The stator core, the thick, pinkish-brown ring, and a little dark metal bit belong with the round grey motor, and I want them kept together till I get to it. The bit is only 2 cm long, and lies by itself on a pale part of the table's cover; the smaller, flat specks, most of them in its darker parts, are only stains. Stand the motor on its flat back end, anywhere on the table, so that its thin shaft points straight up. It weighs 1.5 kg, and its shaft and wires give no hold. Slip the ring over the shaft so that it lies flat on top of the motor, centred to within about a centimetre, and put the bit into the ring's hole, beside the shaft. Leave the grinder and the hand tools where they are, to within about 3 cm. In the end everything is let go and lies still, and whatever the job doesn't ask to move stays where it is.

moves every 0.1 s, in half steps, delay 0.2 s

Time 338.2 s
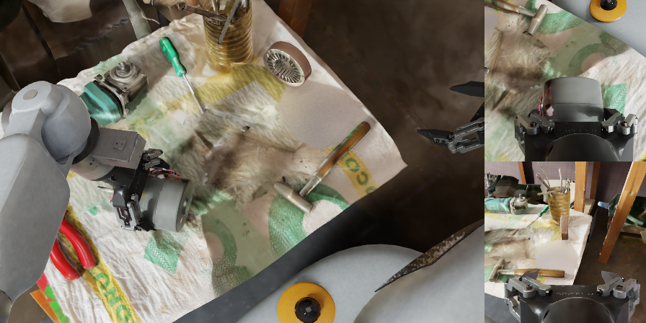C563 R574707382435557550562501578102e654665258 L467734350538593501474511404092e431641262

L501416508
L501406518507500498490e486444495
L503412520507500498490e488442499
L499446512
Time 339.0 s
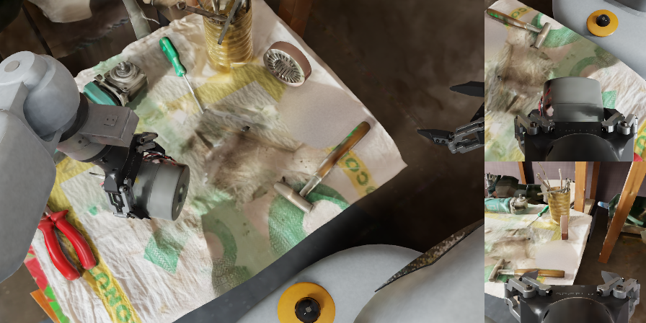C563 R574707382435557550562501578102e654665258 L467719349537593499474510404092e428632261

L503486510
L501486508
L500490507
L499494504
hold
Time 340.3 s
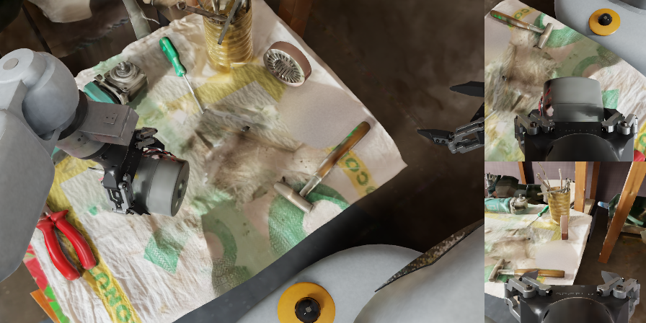C563 R574707382435557550562501578102e654665258 L466717351535594504471514405092e428630260

L510492510524520518490e493474480
L508494509524522521490
L508498509524522521490
L513496510524522521490
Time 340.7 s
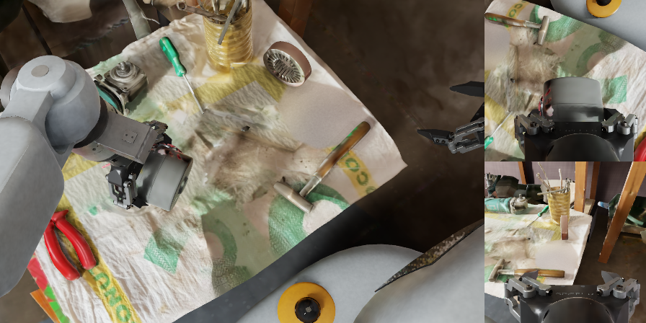C563 R574707382435557550562501578102e654665258 L467715354523596516457525414092e427627256

L513496512526522519490
L513498512526520519490
L512500511526520519490
L514504508526522519490
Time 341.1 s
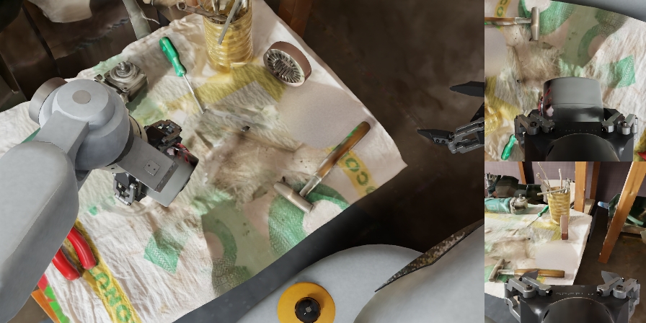C563 R574707382435557550562501578102e654665258 L467714358513594532440533427092e426627251

L513504510526522519490e500522470
L512504511526520519490e502526471
L515502514526520519490
L515500516527520518490
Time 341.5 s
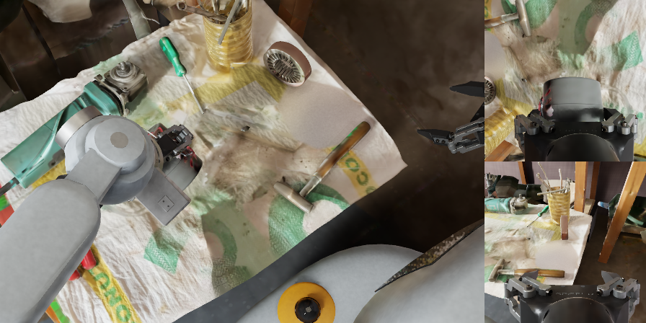C563 R574707382435557550562501578102e654665258 L468714360506589545427534441092e426629246

L514506511526520519490
L511510508526520519490
L513508510526522519490
L514508511526520519490
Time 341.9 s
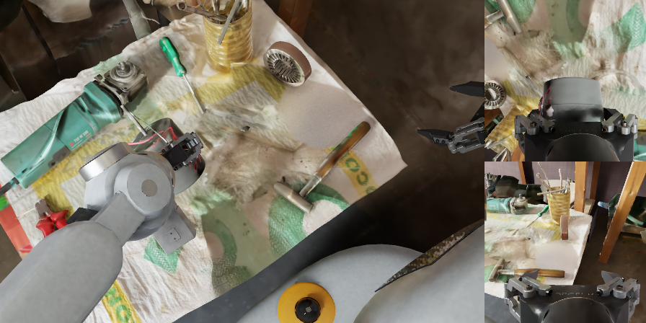C563 R574707382435557550562501578102e654665258 L469715364501578562414532461092e426632241

L513510510526520519490
L514510508527522518490e505526476
L511510508527520518490e507526478
L507512510527518518490
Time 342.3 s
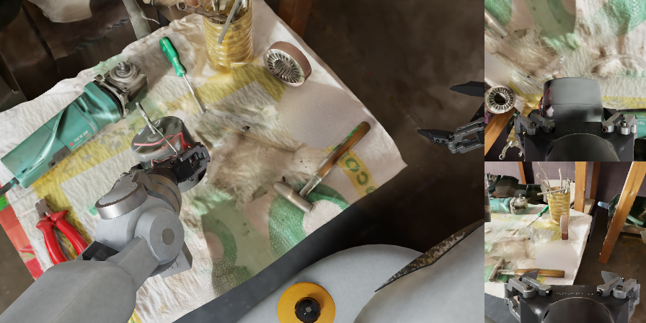C563 R574707382435557550562501578102e654665258 L471716366501566575405524481092e427635237

L507510510527520520490
L510514507527520520490
L508520506527520518490
L508524506525518516490
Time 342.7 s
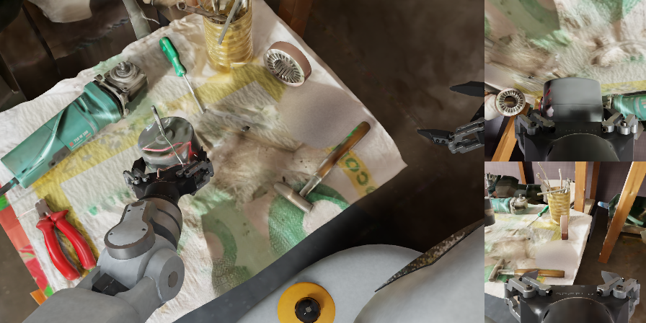C563 R574707382435557550562501578102e654665258 L471718368504551586401512497092e428639234

L509532504519514514490
L512534504516512509490
L512522504511508506490
L510516503508504503490
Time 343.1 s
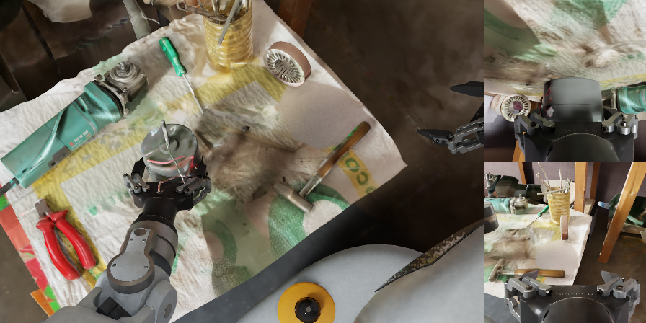C563 R574707382435557550562501578102e654665258 L471725369508540591400502508092e429643235

L512508504507504500490e507520500
L515508504506504499490e506520499
L512504504
L511496508506502499490
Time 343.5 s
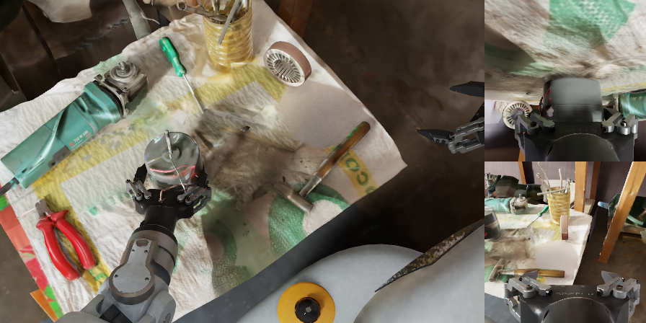C563 R574707382435557550562501578102e654665258 L471730369509539592400500510092e430646236

L514494508507504500490
L515494506507504500490
L514498505
L514496505
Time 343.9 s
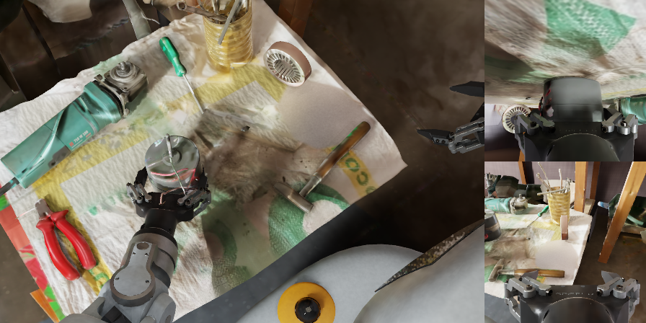C563 R574707382435557550562501578102e654665258 L471732369509539592400500510092e430648237

L513496502
L514496501
L514496501
L514494501
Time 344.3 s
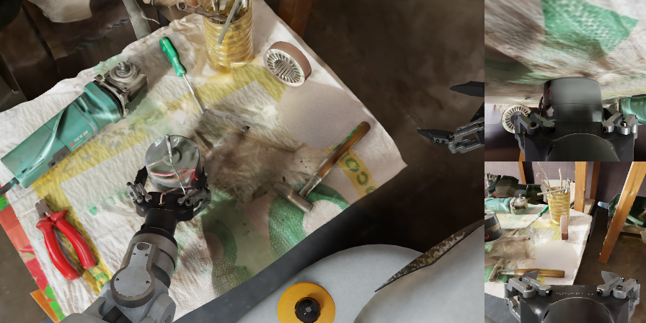C563 R574707382435557550562501578102e654665258 L471732370509538592400500510092e430648237

L514494501
L513496500
L510496500
L507496500
L504496501
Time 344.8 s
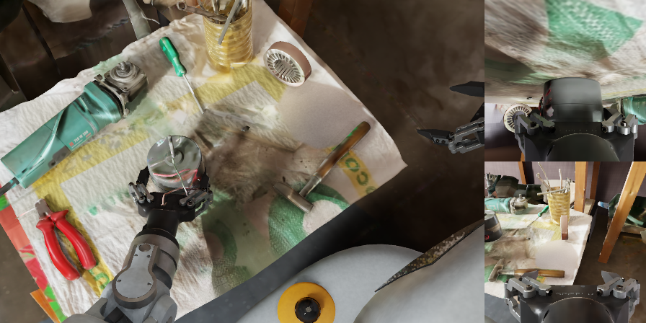C563 R574707382435557550562501578102e654665258 L472732370510537592401500511092e431649237

L503496502
L502496501
hold
hold
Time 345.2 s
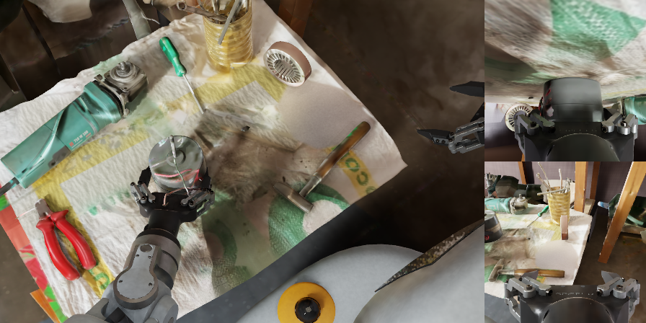C563 R574707382435557550562501578102e654665258 L472732370510537592401500511092e431649237

hold
hold
R485498514504492501500 L497500500500500500514
R471496528512484501500 L497500500500500500511
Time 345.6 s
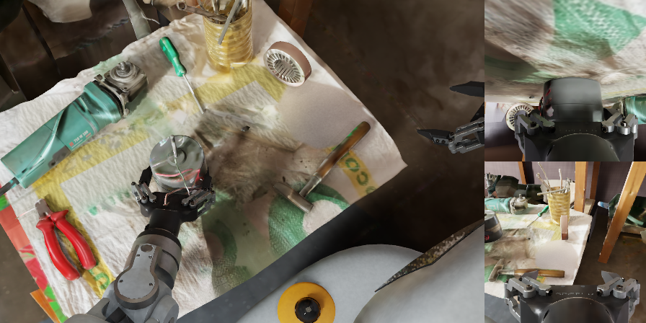C563 R574707382435557550562501578102e655666261 L473731370510537592401500511092e431649237

R458496543516478502500e540512580 L498500499500498500509
R450498547519474502500e540514597 L498526483492498501500
R466502532512482501500 L502526481493500500500
R466502532510480500500 L498510476
